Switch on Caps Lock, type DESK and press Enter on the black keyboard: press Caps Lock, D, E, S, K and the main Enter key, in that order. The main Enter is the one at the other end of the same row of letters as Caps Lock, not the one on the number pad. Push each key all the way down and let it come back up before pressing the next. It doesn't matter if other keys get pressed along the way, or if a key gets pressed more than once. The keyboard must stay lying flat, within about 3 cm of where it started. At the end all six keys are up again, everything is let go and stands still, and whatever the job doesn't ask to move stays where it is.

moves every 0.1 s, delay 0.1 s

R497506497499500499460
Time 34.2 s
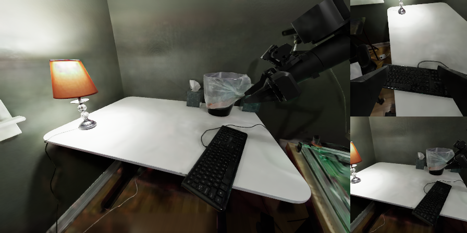C526 R554529338433566535547501588086

R493513493498501497460
R486526486497502494460
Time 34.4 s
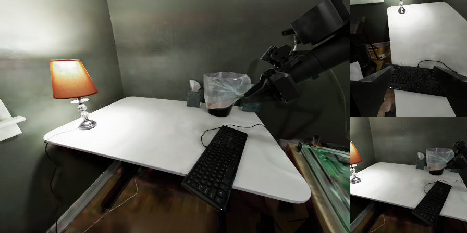C526 R554530337434567534547501588060

R481535481495502492460
R475547476493503489472
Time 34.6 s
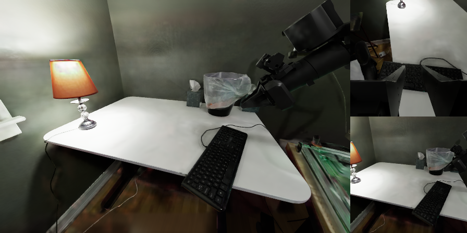C526 R551536334437570534548501587022

R472552473493504488485
R469556469493503487500
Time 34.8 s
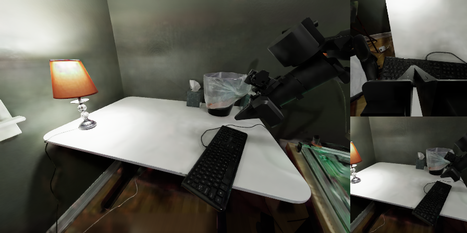C526 R546545329444577531550501586000

R469558469492503486500
R469556470492504487500
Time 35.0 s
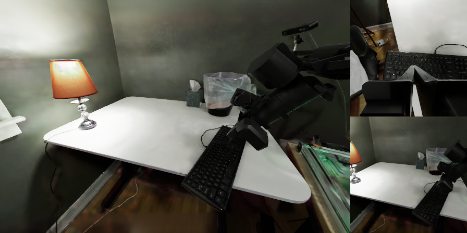C526 R539557323452583529552500585000

R470554471492504487500
R474547474493503489500
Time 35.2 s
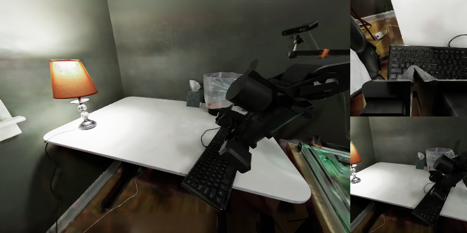C526 R534569317461589526555500584000

R477542477494502490500
R484530484496502493500
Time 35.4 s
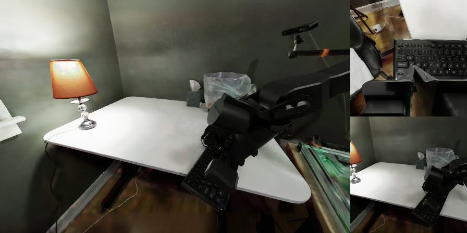C526 R529578312469592522556499583000

R488519488497501496500
R494508495
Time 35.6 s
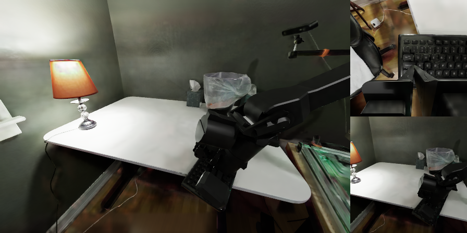C526 R526584309474594520557498582000

R499503498
hold
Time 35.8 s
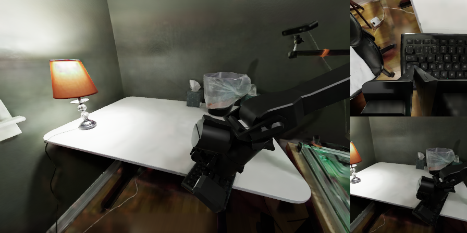C526 R525585308475595520558499582000

hold
hold
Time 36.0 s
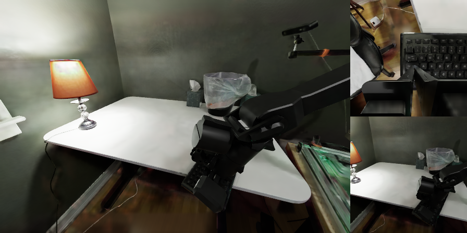C526 R525585308475595520558498582000

hold
R497510502
R494520504500501500500
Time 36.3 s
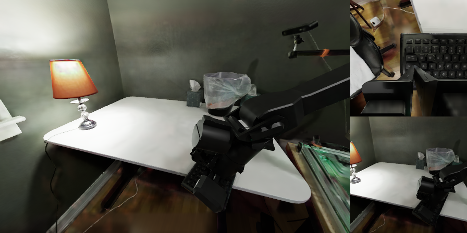C526 R525586308474595520558499582000

R496521503
R500514502
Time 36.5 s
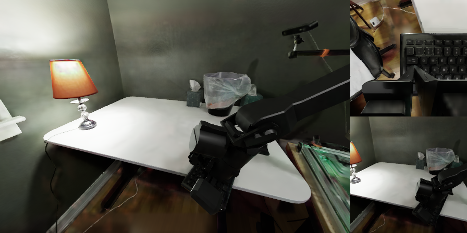C526 R524589309474595520558499581000

R501509500
R502510500
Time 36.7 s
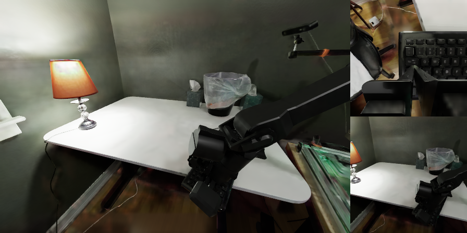C526 R524592309475595520558499581000

R502506500
R501503500
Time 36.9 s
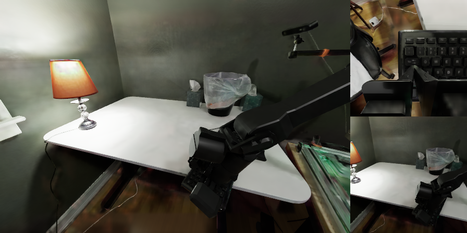C526 R524593309474595520558499581000

R501503500
R502503500
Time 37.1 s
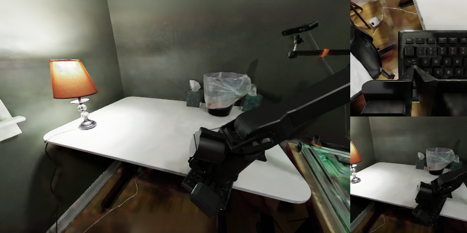C526 R524593309474594520558499581000

R501503500
R502503500
R501502500
R501503500
R500495500
R500487500
R513488519
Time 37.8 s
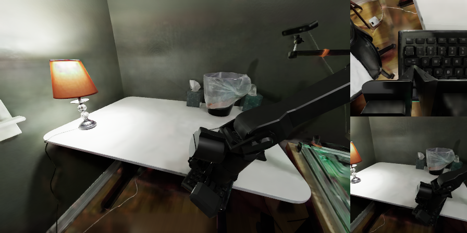C526 R524593309474595520558499581000

R526492537
R526503536
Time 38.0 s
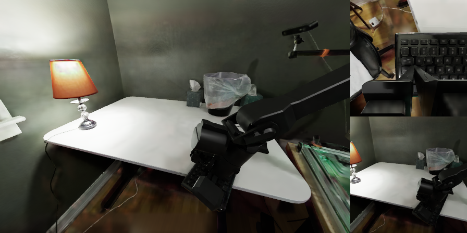C526 R527589314475595520559499581000

R517507522
R507509509
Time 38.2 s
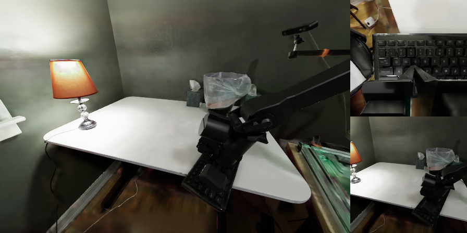C526 R532590321475595520559498581000

R503509503
R501509500
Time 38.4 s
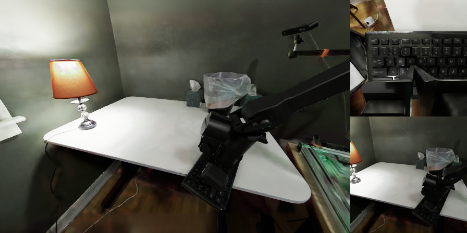C526 R533591322475595519559499581000

R503510499
R501497500
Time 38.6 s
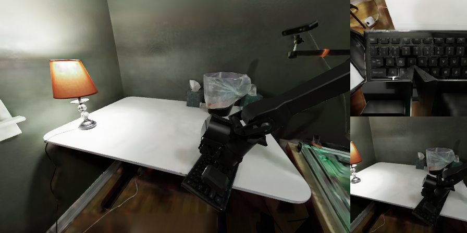C526 R533593322474595520558499581000

R500486500
R490490504
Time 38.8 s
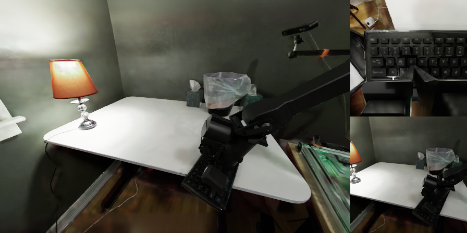C526 R533592322474595520558499581000

R481497508
R486505505
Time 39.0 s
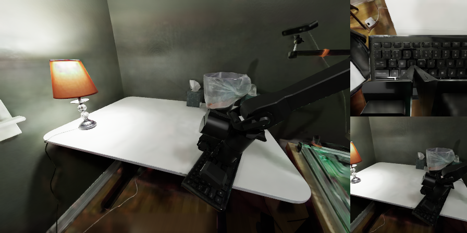C526 R531590323474595520559499581000

R496508501
R502511499
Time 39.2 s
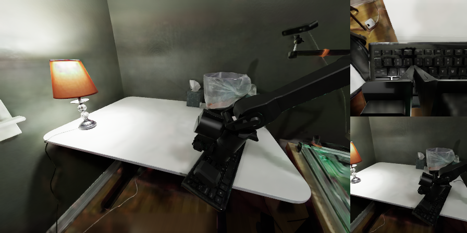C526 R528591324475595520559499581000

R502510499
R501497500
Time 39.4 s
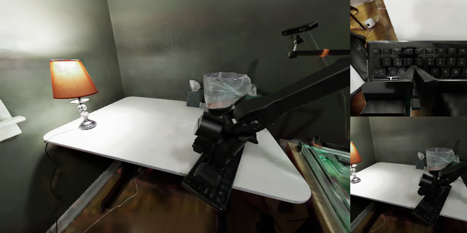C526 R528592324474595520559499581000

R499486500
R502491489
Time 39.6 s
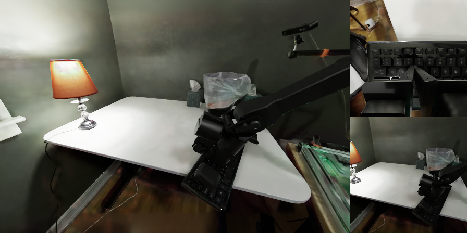C526 R529592324475595520559499581000

R506500477
R506509482
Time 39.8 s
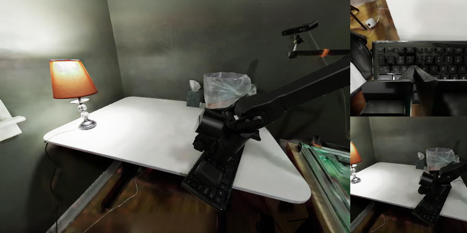C526 R529590321475595519558499581000

R502509495
R502509501
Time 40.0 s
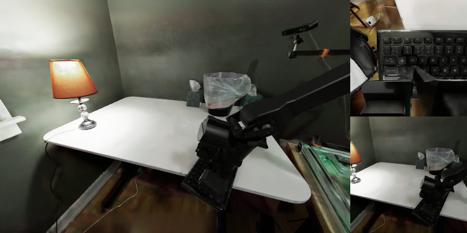C526 R530591318475595519559499581000

R503510500
R500497500
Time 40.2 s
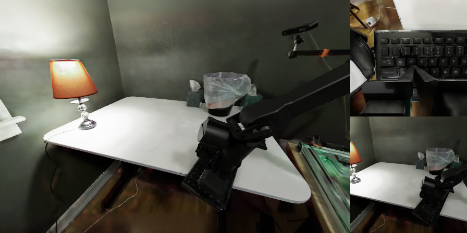C526 R530593318474595520559499581000

R499486500
R511487517
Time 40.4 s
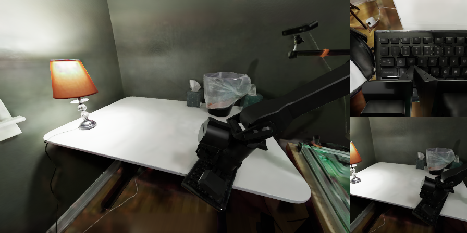C526 R530593318474595520559499581000

R524492534
R535499548
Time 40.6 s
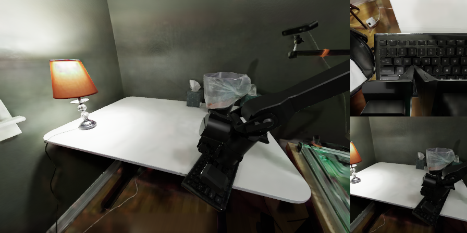C526 R533589322475595519559499581000

R538501552
R529504539
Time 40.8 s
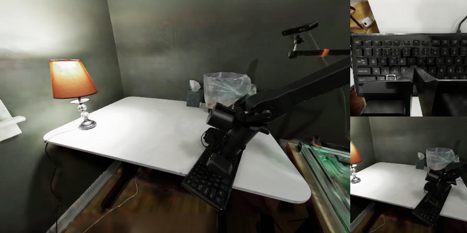C526 R540589332475595520559499581000

R519507525
R507509509
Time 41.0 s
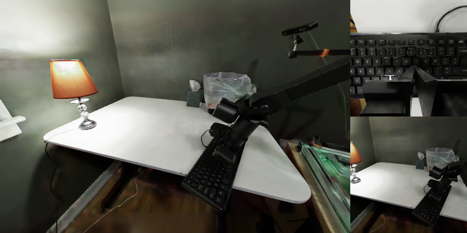C526 R545590340475595519559499581000

R502509503
R501510499
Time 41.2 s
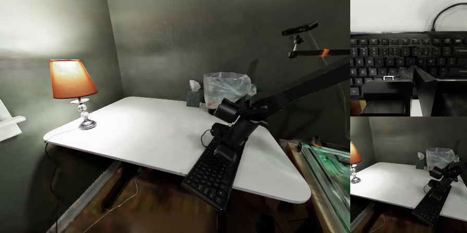C526 R547591341474595519559500581000

R502510499
R501498499
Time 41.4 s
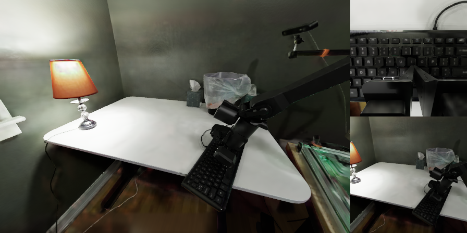C526 R546592341474595519558500581000

R500486500
R518488525
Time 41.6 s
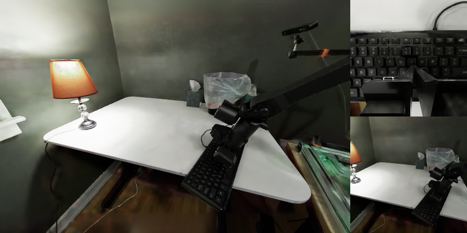C526 R546592341473594519558500581000

R535493549
R534502547
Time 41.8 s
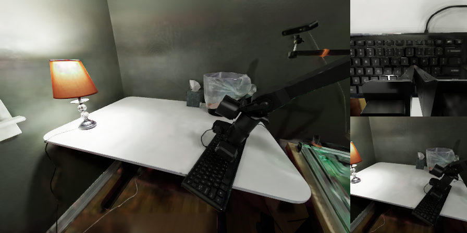C526 R551589347474595519559500581000

R522507530
R509509512
